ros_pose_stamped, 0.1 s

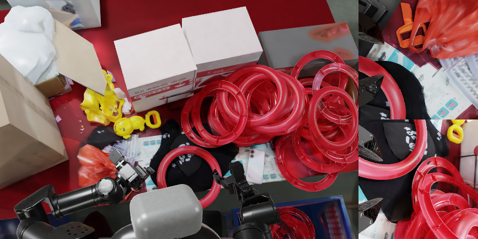R 335 -233 93, 63 24 -74, 37 -93 1, 70. L 277 114 80, 5 -16 -99, 71 -69 15, 58. Camera 79 -40 1384, 35 0 -94, 0 -100 0
right_pose: {position: {x: 0.3349, y: -0.2333, z: 0.0929}, orientation: {x: -0.916, y: -0.175, z: -0.354, w: 0.065}}
right_gripper: {position: 0.0698}
left_pose: {position: {x: 0.2774, y: 0.1136, z: 0.0801}, orientation: {x: 0.919, y: 0.385, z: -0.006, w: 0.085}}
left_gripper: {position: 0.0578}

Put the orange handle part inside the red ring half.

right_pose: {position: {x: 0.3349, y: -0.2335, z: 0.0929}, orientation: {x: -0.916, y: -0.175, z: -0.354, w: 0.065}}
right_gripper: {position: 0.0704}
left_pose: {position: {x: 0.2693, y: 0.1435, z: 0.0732}, orientation: {x: 0.890, y: 0.451, z: -0.027, w: 0.054}}
left_gripper: {position: 0.0582}
